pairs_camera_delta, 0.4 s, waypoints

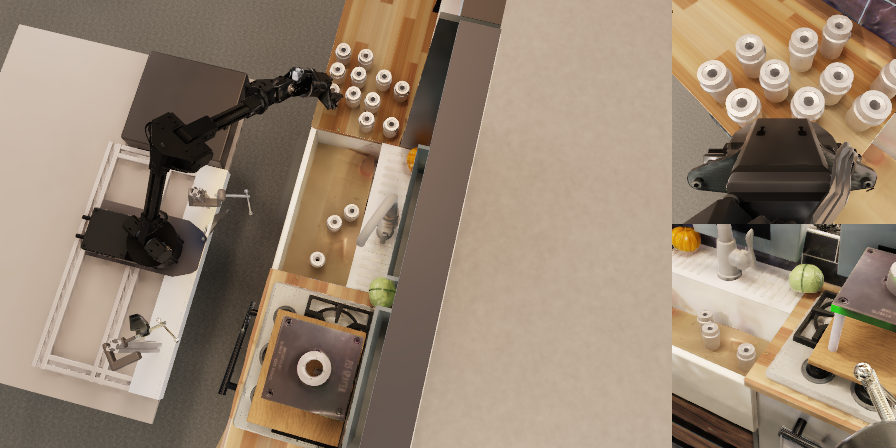R -9 -281 1268, 55 -14 82, 49 85 -18, 34. Camera 1241, 0 -21 -98

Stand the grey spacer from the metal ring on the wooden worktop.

position x=-3 y=-4 z=+7 rotation rx=+0.6 ry=+0.4 rz=-1.2 grip=-34
